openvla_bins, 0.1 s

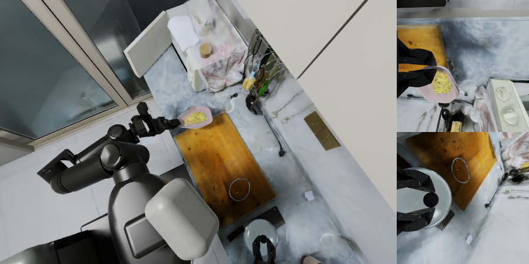R 298 491 875, 24 -47 85, 95 29 -11, 35. L -106 -44 1039, 61 -10 79, 64 -53 -56, 4. Camera 1118, 0 -30 -95

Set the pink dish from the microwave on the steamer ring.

128 128 128 128 128 128 67 142 141 123 128 133 145 0
